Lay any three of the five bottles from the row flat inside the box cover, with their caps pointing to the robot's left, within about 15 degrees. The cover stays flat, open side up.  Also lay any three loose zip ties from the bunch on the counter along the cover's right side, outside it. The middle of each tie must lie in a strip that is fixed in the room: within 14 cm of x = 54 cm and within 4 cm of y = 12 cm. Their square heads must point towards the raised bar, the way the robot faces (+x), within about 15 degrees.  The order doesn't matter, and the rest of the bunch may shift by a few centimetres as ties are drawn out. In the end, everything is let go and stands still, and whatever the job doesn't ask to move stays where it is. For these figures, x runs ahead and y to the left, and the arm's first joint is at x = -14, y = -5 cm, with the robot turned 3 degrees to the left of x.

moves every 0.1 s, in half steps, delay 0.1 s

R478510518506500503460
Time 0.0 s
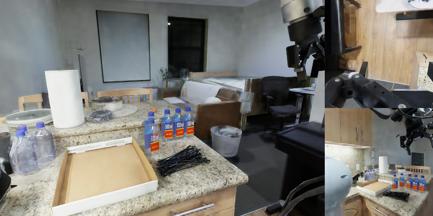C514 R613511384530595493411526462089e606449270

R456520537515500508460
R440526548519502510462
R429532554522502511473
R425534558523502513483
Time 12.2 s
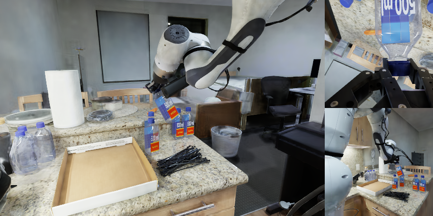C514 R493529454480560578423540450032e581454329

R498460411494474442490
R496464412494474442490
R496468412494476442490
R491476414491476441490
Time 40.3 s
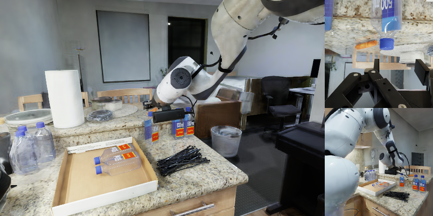C514 R489553464469549582407502464057e570466343

R518512491495500503500
R517512489494500501500
R517512489494500501500
R517512489494500501500
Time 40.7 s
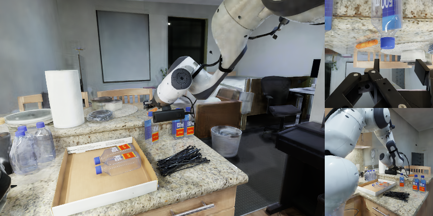C514 R489553465469548582407501464057e570466343

R517512489493500499500
R514512488495500498500
R509510486
R505504488
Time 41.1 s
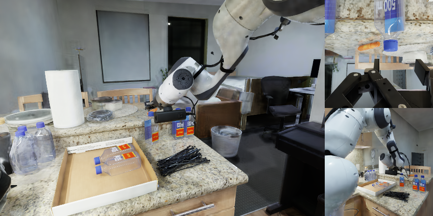C514 R491554465470549582406500465057e571466344

R502498490
R502494495
R503492496
R504494498
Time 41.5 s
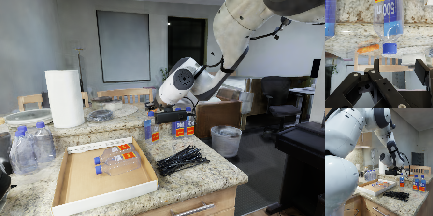C514 R491555464469550581407500464057e571466343

R504498498
hold
hold
hold
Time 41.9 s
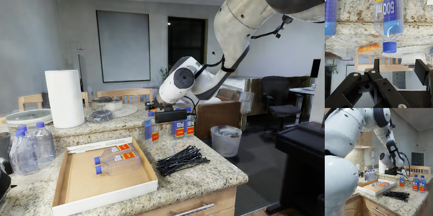C514 R491554463469550581407500464057e571465343

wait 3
R492510520
R486522537
R476536561
R468546576
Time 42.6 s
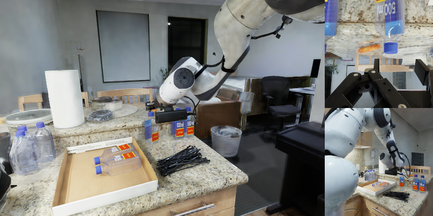C514 R491555464470551581406501465057e571466344

R463550579
R466542564
R467536556
R467528549
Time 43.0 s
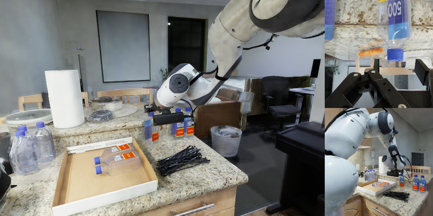C514 R489560472471551581406501466057e569473350

R470522546
R472522542
R475522538
R476522536
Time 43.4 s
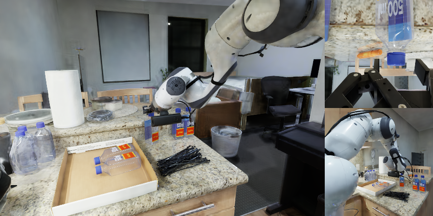C514 R487562476471551581406501466057e568477353

R477520533
R478520532
R478518532
R482516526
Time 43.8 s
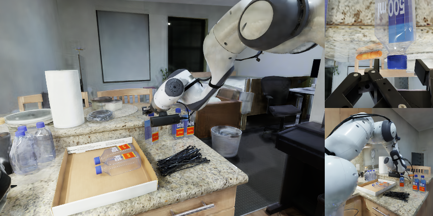C514 R486564479471551581406501466057e567480355

R484514520
R483512516
R485510515
R486508512
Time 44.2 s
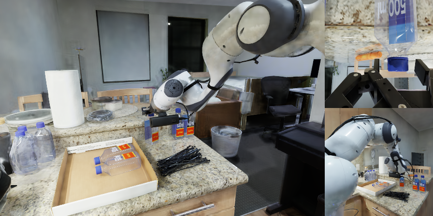C514 R485565480471551581406501466057e566482357

R488508511
R491508509
R494504506
hold
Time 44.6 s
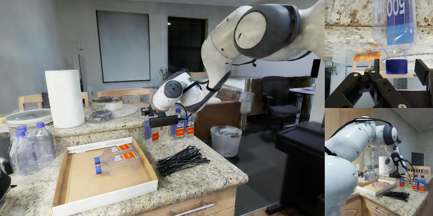C514 R484566482470551581406500465057e566485358

hold
R501496497
R501496497
R503498496
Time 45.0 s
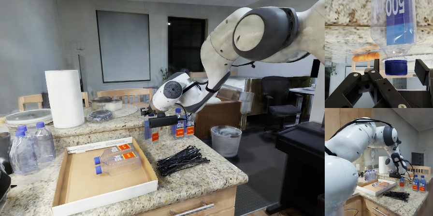C514 R484566482469550581407500464057e566485358

R503498496
R503498496
R503498496
R504498498
R504498498
R503498496
R503498496
R503498496
R503498496
R503500496
R503500496
R503502496
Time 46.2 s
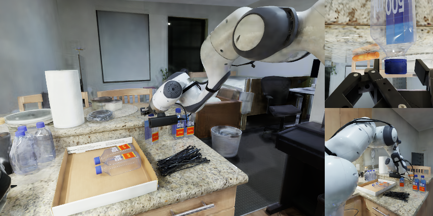C514 R484566482469550581407500464057e566485358

hold
hold
hold
hold
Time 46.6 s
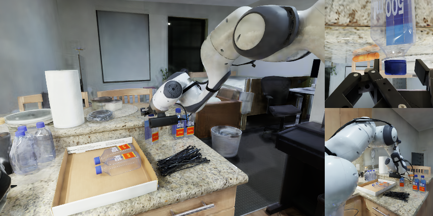C514 R484566482469551581407501464057e566485358

hold
R501498502501500502460
R501498502501500502460
R501500502500500500460
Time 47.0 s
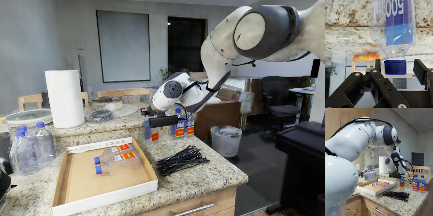C514 R484566482469551581407500464048e566485358

R501500502500500500460
R501500502500500500467
R501500502500500500469
R501500502500500500469
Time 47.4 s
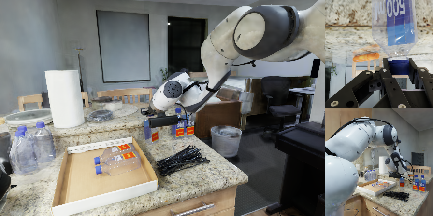C514 R484566482469551581406500465031e566485358

R501500502500500500469
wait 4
R494470485499494494490
R488440470496490488490
R480418445493484479490
R485428447494486480490
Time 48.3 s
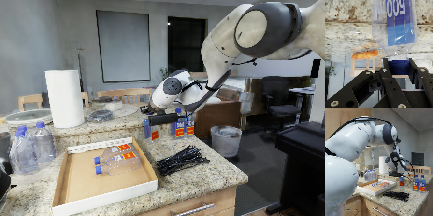C514 R483562481469552580407502463031e566483356

R485430433493482474490
R494454442495486478490
R487474430491480471490
R481488417489476463490
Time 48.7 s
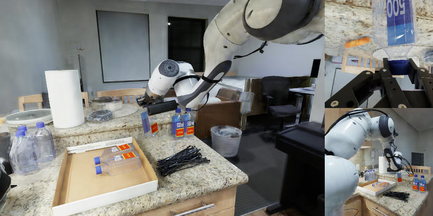C514 R479551474469557576411510456031e567475351

R473508408488472456490
R473520403486470453490
R475528402485470451490
R477532406485470451490
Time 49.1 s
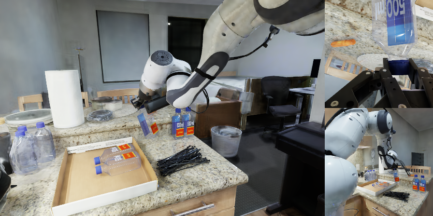C514 R474552462470567569421524443031e569470347

R476532408487470450490
R477532410488470452490
R475532411486470453490
R474532414486470453490
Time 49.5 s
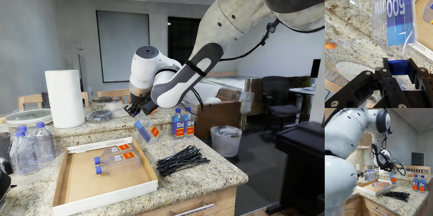C514 R468557448478577560438537430031e568468344

R473530415486470453490
R470530414486468453490
R466530414484468454490
R461530419484470454490
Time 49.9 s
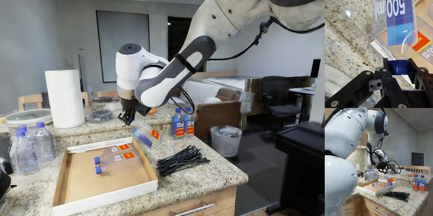C514 R464561435488584553460545420031e566468342

R457530423484470454490
R452532426484470454490
R449536425484470457490
R447540426482470458490
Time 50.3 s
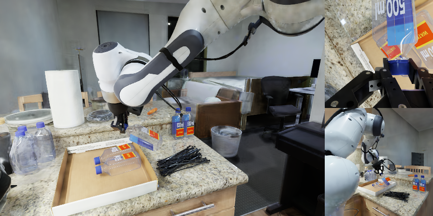C514 R460565421501588548484547413031e561469340

R447540426481470456490
R445540427481470456490
R444540425481470456490
R443540424481470456490
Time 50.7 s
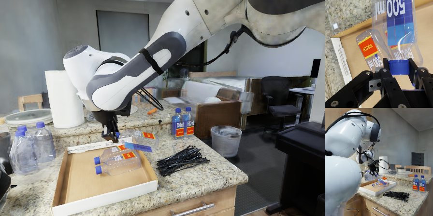C514 R455569409515589544508543410031e552474339

R443546424481472456490
R444550425479472457490
R455542449483480468490
R461558464487486475490
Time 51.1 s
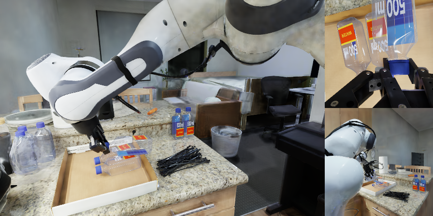C514 R449574396528587541531533411031e542483336

R469572476489488479490
R473580478490488478490
R476566485493490483490
R478562493496494488490
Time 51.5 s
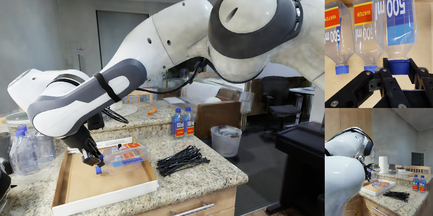C514 R446583390534586539540524411031e535492335

R483552502498496492490
R489546508
R490542510
R489538508
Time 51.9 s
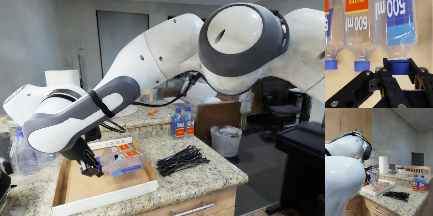C514 R445591389537585538542522412031e532498335

R488532507
R485530506
R484528504
R482528505
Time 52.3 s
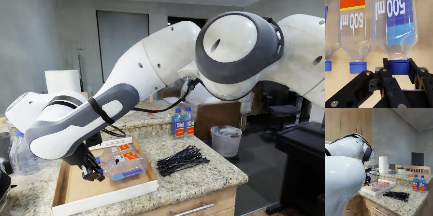C514 R446595389538585538542521412031e531501335

R482528505
R481524508
R481518508
R481514508
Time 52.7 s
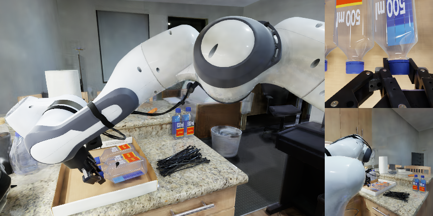C514 R446598389538584538543520412031e531502335

R481510508
R481510508
R481510508
R484510504
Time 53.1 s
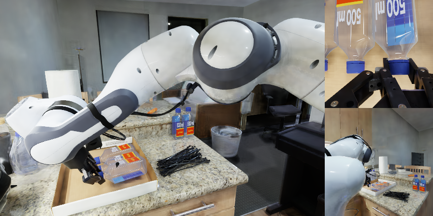C514 R446598389538584538542521412031e530503335

R488510504
R492506502
R496502502
hold
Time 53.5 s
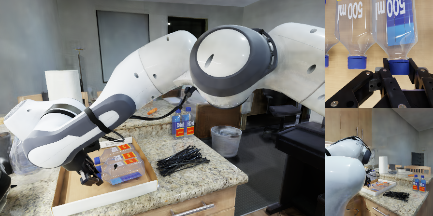C514 R444600389537584539543521412031e529505334

R503496501
R503496501
R504498498
R504498498
R504498498
R504498498
R504498498
R504498498
R504498498
R504498498
R504498498
R504498498
R504498498
R504498498
R504498498
R504498498500500500517
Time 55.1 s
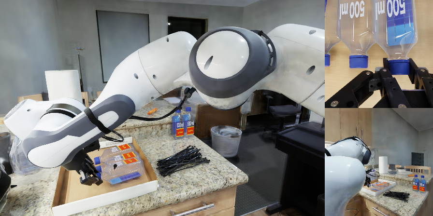C514 R443599390537584539543521412031e529505334

R504498498500500500517
R504498498500500500517
R504498498500502500509
hold
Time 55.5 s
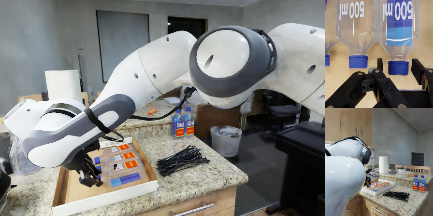C514 R443599390537584539543521412048e529505334

hold
hold
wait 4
R494468492
R489434488
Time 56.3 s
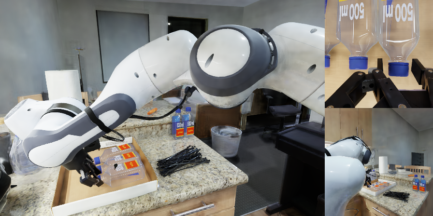C514 R444599390537584539543522412048e529504334

R488390486501506502500
R488360486501512502500
R505378504503526505500
R520410521503538510500
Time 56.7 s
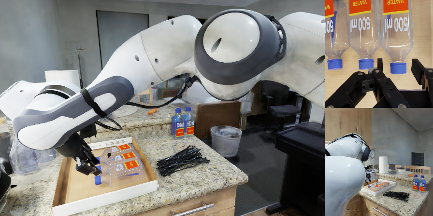C514 R443584389538584538539523411048e530499333

R535456540505548513500
R546488552506552515500
R550502560506554515500
R551502557508554514500
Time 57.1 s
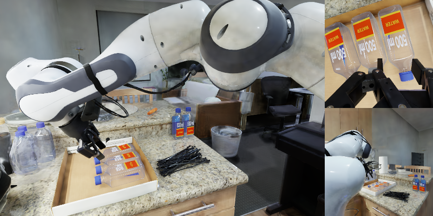C514 R449575394541586532516528405048e533495334

R549498553508554514468
R547492550508554514468
R549490549508554514472
R550490551508554514482
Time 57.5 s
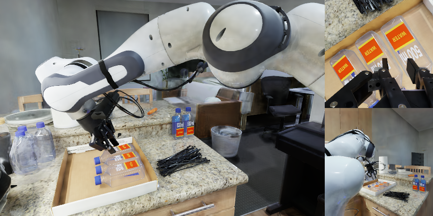C514 R457575402542588523487531406029e536495339

R551490550509554513492
R551492550509554513500
R551494550509554513500
R551494550508554514500
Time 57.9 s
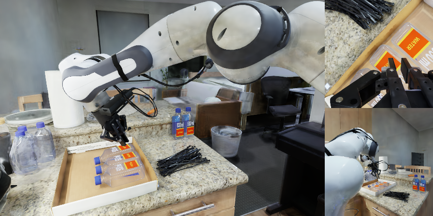C514 R465574411542590515459533415015e540493343

R550496551508554514500
R548496552508554516500
R546496552510552515500
R544496553511552517500
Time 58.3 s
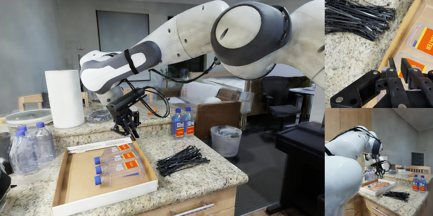C514 R474572418540592506435533432015e545492347

R544496553511552517500
R544496553511552517500
R545496555511552517500
R545498555511552517500
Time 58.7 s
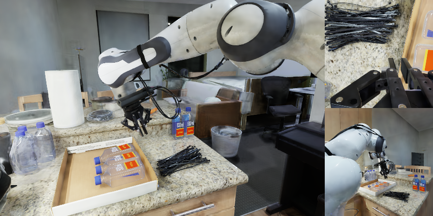C514 R482571426534594501417531454015e550489350

R545498555511552517500
R545498555510552515500
R545496555510552515500
R544496553511552517500
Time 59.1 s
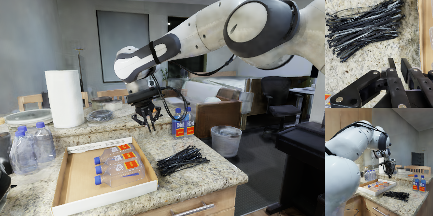C514 R490570435527596496406526480015e556487353

R543496554511554517500
R545496555511554517500
R545496555510552515500
R545496555510552515500
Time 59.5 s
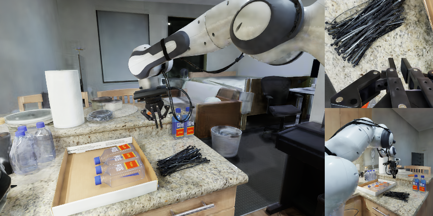C514 R498569443519598494402519509015e561485355

R545496555510552515500
R545496555511552517500
R542496553510550515500
R538496546509544513500
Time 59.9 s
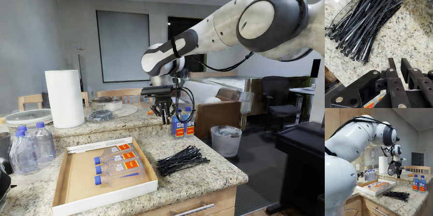C514 R506569451511599495407512536015e566483357

R530496539508536511500
R514498526506524508500
R510500522506520508500
R506500520506518506500
